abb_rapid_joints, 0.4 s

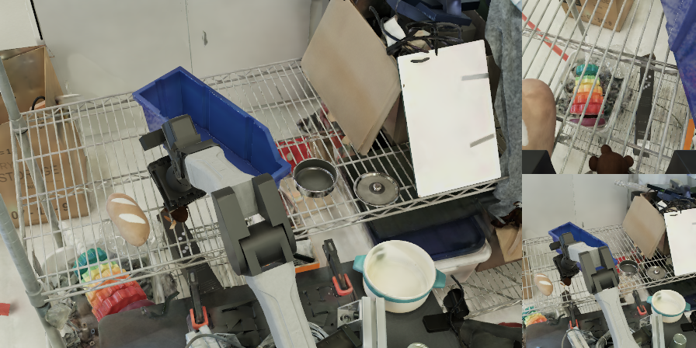R joints 13 141 115 -29 -11 -6, 553 152 27, 50 30 -81, 40 -91 -9, 31. Camera -358 177 1116, 65 -15 -74, -22 -98 0
MoveAbsJ [12.7,141.4,114.7,-29.0,-10.6,-5.6], vmax, fine, tool0;
g_MoveTo 31.2;

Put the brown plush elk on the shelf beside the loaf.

MoveAbsJ [13.4,142.4,114.7,-27.8,-9.8,-4.7], vmax, fine, tool0;
g_MoveTo 0.0;
